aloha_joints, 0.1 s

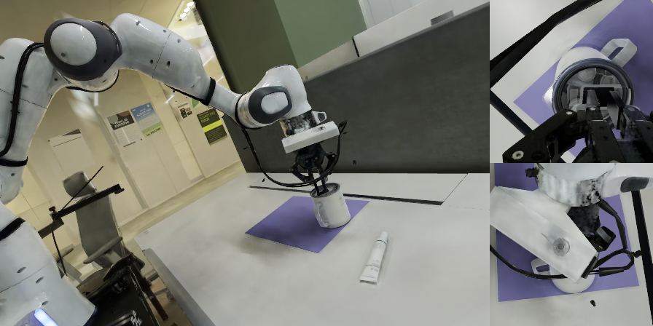R joints -14 49 3 -89 -2 136 -63, 677 -148 115, -3 1 -100, -77 64 3, 18. Camera 180 -693 407, 48 86 -19, 77 -51 -39
[-0.251, 0.858, 0.046, -1.545, -0.033, 2.368, -1.092, 0.20]

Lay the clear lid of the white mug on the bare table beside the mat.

[-0.248, 0.875, 0.041, -1.551, -0.036, 2.419, -1.082, 0.21]
